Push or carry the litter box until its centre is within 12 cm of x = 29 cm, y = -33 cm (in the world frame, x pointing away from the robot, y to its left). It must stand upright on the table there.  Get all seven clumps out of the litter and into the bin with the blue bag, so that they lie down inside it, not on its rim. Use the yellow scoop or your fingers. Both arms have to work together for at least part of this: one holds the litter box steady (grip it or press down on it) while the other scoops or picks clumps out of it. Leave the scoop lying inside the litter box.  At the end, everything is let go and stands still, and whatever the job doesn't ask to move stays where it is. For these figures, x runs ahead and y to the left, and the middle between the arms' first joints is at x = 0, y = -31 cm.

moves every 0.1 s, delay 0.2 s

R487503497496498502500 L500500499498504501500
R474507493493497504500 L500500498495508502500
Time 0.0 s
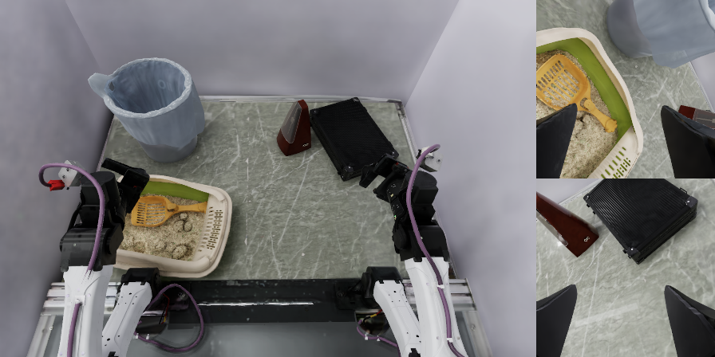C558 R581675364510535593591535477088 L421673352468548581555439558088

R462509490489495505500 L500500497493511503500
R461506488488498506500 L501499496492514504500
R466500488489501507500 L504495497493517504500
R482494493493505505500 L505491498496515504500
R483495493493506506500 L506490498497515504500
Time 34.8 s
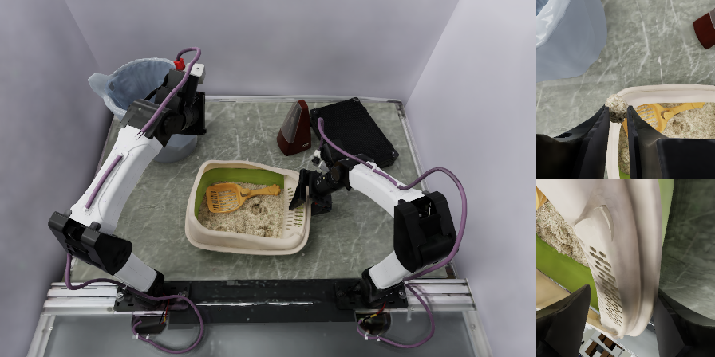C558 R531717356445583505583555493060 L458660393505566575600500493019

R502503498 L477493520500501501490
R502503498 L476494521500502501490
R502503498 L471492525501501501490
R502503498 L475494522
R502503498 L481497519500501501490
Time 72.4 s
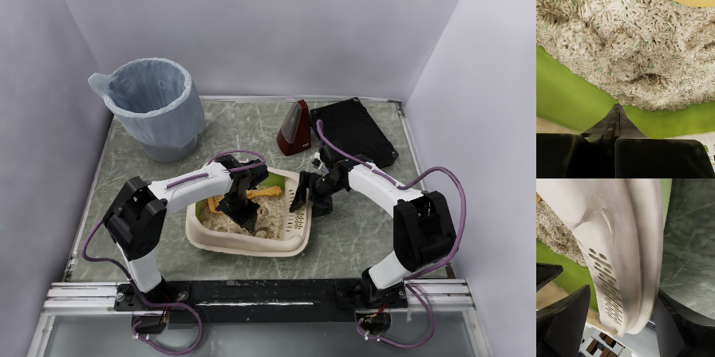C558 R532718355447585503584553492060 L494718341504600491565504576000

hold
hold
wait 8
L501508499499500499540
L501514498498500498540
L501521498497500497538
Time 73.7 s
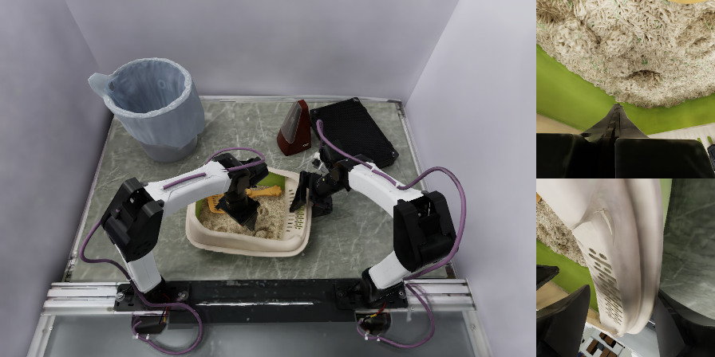C558 R532718355447585503584553492060 L494717342504600493565502576007

L501527495496500497508
L500530495495500497505
L500529496496500497500
L500522498497500497500
L499520498497500498500
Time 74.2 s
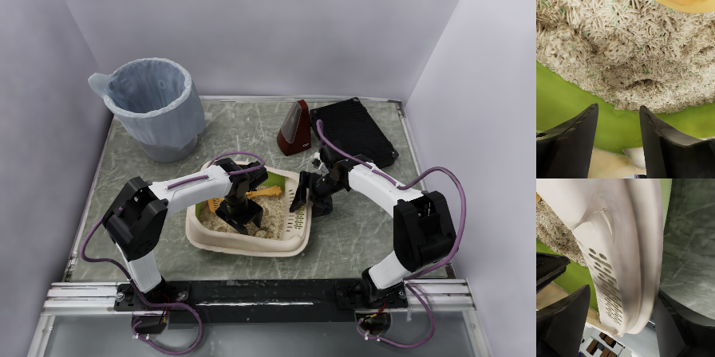C558 R532718355447585503584553492060 L495723341506599492565502576045

L499519499497500498500
L498521498497500499500
L496520496497500499500
L496518496497500499500
L497517496
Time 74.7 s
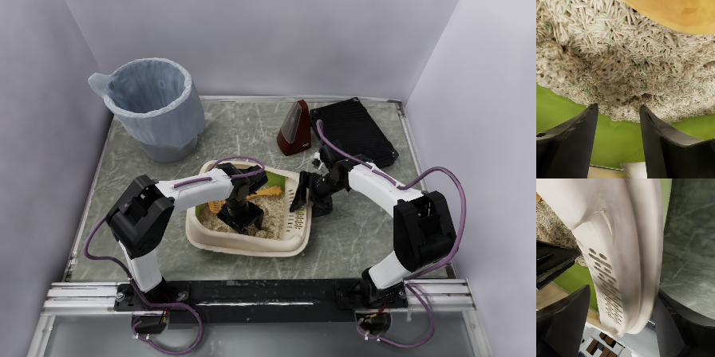C558 R532718355447585503584553492060 L495727342508599492565501576045

L497515497497501499500
L496516496497501500500
L495516495496501500500
L494514494496500500500
L494513494496500500500
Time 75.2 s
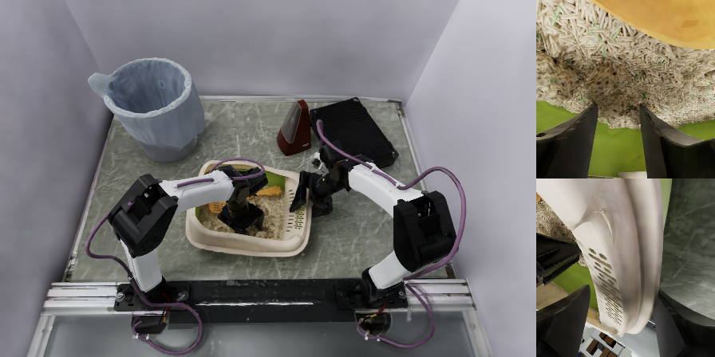C558 R532718355447585503584553492060 L496730342508599493565500576045

L494511495497501500500
L495510495497501500500
L495509495497501500500
L495509495496501500500
L495508495497500500500
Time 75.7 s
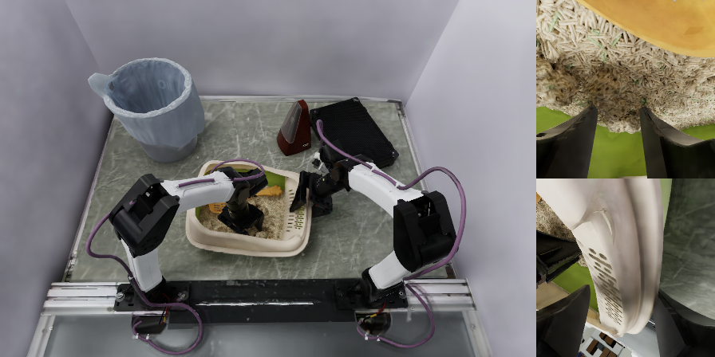C558 R532718355447585503584553492060 L496731342508599493565500576045

L497505497
L499503497
L499503497
L499503497
L498503497
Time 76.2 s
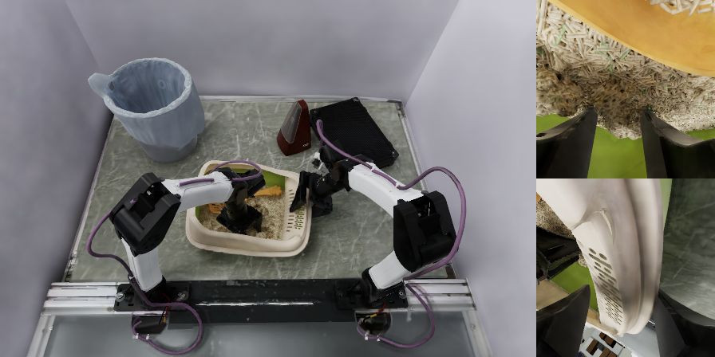C558 R532718355447585503584553492060 L495732341510599490564502577045

L499503497
L498503497
L498503497
L499502497
L498503497
L498502498
L498503497499501501460
L499502497500501501460
L497502496499501502467
L497502496499501502471
L497502497499500502471
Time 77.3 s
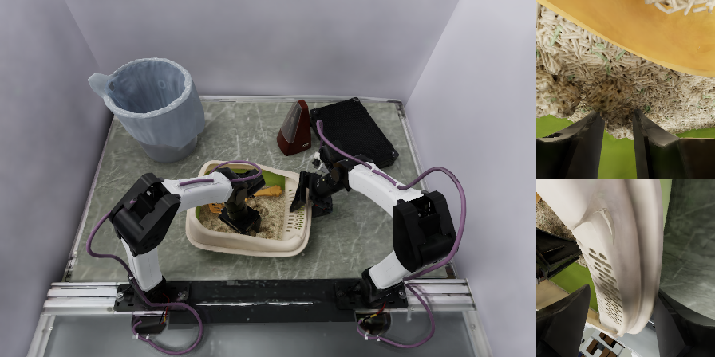C558 R532718355447585503584553492060 L495733341511599490565500576029

L497502497499500502471
L497501497
L497499497
L496489498
L496479498
L496459498
L499439500
L505441507503500498490
L508453509505500496490
L504471505504500497490
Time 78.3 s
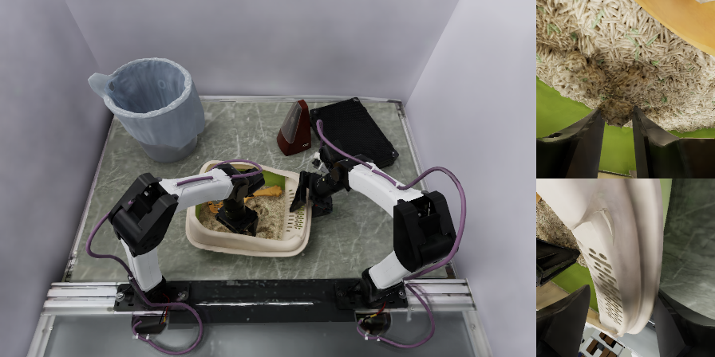C558 R532718355447585503584553492060 L494724340506599486564507576029

L503482504503500498490
L506483507504500496490
L508483509505500495490
L508484509505500495490
L507486508505500496490
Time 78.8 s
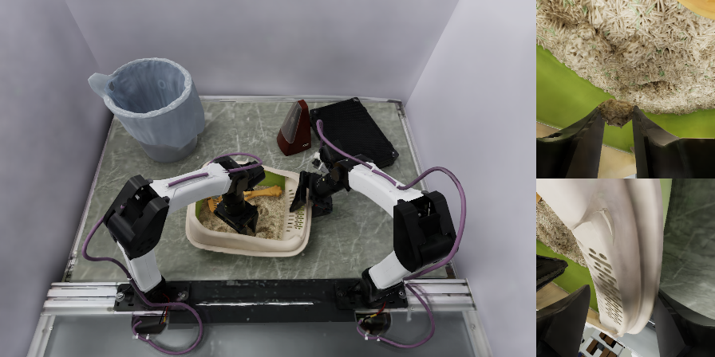C558 R532718355447585503584553492060 L493721339505599485564508576029

L504491505503500497490
L502497502
hold
hold
hold
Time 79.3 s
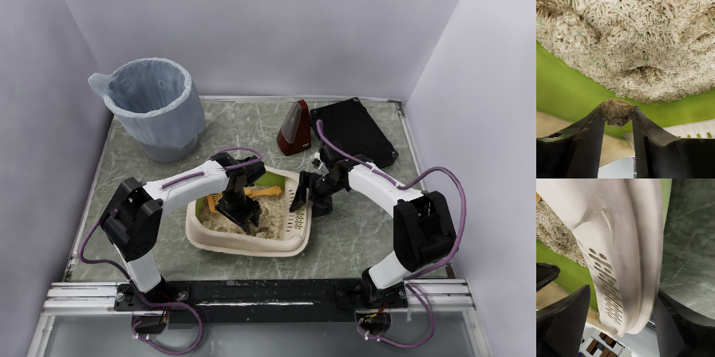C558 R532718355447585503584553492060 L494717341509599489565502576029

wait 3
L497490502501501501490
L494479505502502503490
L481464517506506507490
L468454527510510511490
L453453535512513515490
L442457538513514519490
L438461538514515521490
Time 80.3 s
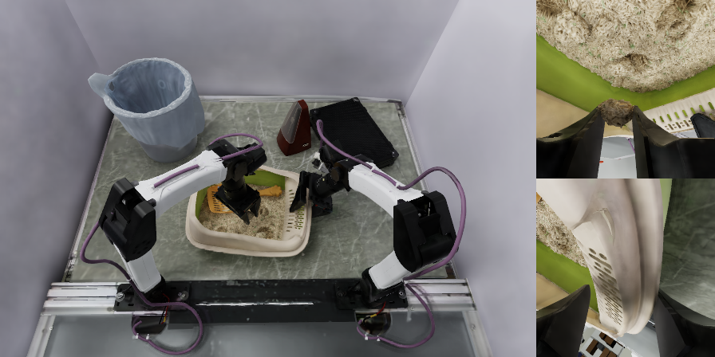C558 R532718355447585503584553492060 L492703349505600499570497571029

L438464537514516522490
L439464538515517522490
L440463541515516522490
L442461543516516520490
L444460545517516519490
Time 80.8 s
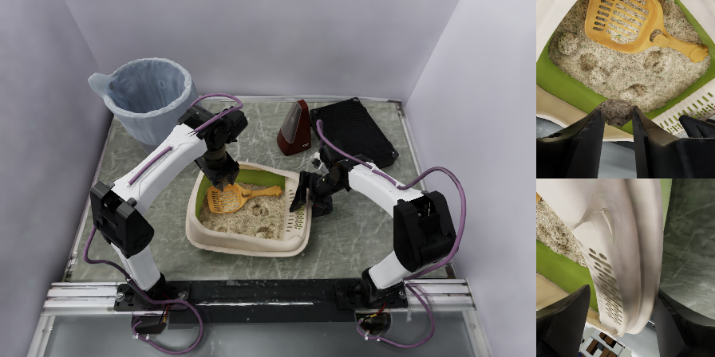C558 R532718355447585503584553492060 L473685364490597522582496558029

L445460546517516518490
L446460548517515517490
L448459551518515516490
L450460555519515514490
L457467554517513512490
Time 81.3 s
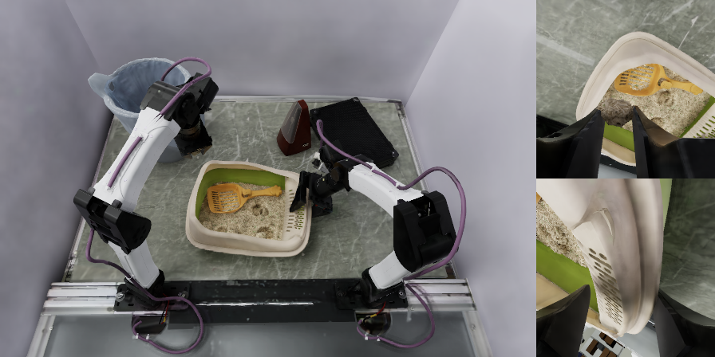C558 R532718355447585503584553492060 L454668379481588544591499542029

L463473552516512510490
L469477551514511508490
L480483541511509505490
L481485543511509503490
L481487545511509501490
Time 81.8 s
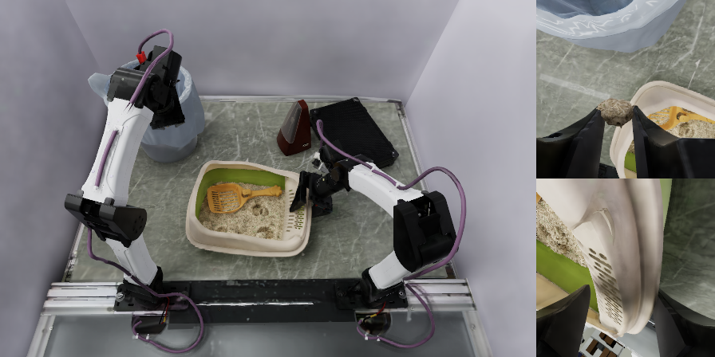C558 R532718355447585503584553492060 L439658393478578558595504531029

L477487550512509501490
L481488545512507500490
L483494546511508500490
L484498547510508499490
L480500553510508499490
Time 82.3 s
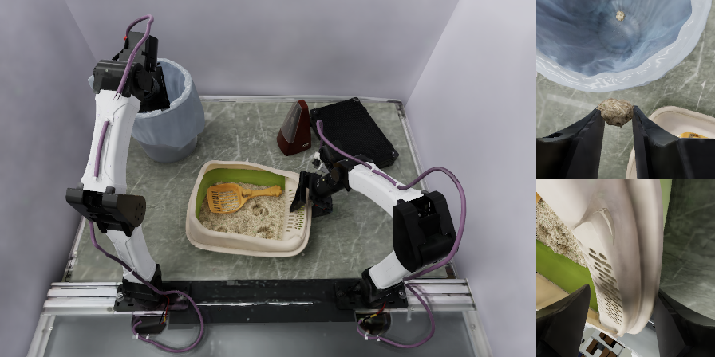C558 R532718355447585503584553492060 L431657404481574564597505524029

L483500547509506499490
L485506546508506499490
L488509544508507499490
L486512548508507498490
L486509542508505499490
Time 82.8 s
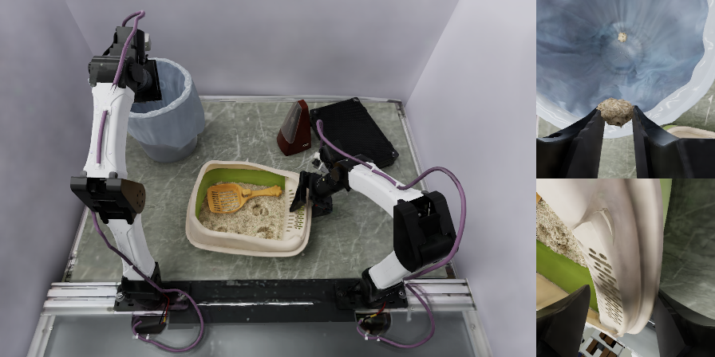C558 R532718355447585503584553492060 L424661416485573567598504518029

L488515542507504498490
L490519540507504499490
L490523543507505498490
L491522537506504499490
L491530536503503498490
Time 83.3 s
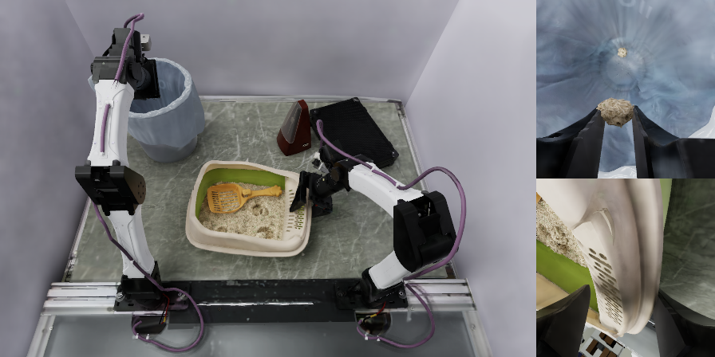C558 R532718355447585503584553492060 L420669426489572568599503513029

L493536535502503498490
L493538536502503498490
L493532532503503499490
L494529528503502499490
L495525525503502499490
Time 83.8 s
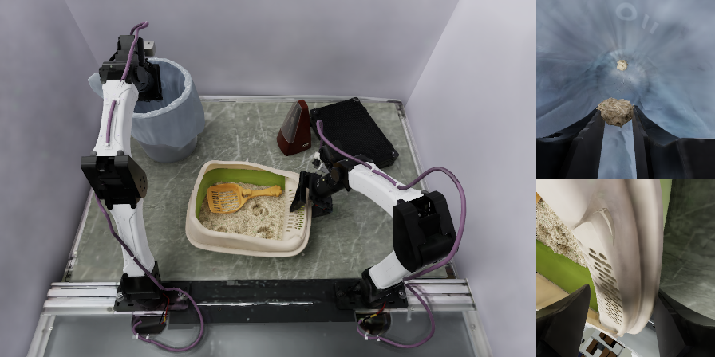C558 R532718355447585503584553492060 L418681434491575566599503510029

L496522524504502498490
L496522522504501498490
L495520520503501498490
L495517518503501499490
L495515518504501499490
